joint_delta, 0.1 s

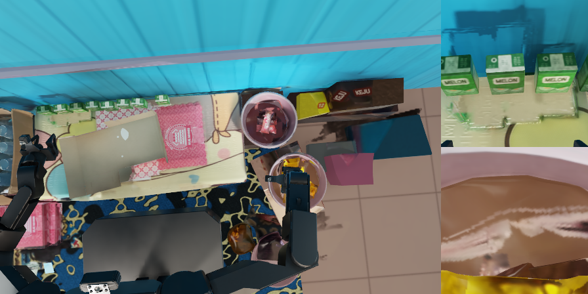R joints -38 71 60 -62 15 66 -11, 298 -598 38, -2 2 -100, 99 -15 -2, 61. L joints 33 -50 -43 102 54 35 -40, 534 324 201, 82 0 -57, -1 -100 -1, 59. Camera 342 -328 1377, 9 0 -100, -8 -100 -1

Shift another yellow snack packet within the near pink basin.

R498526513463548481425498 L500500500500500500500501
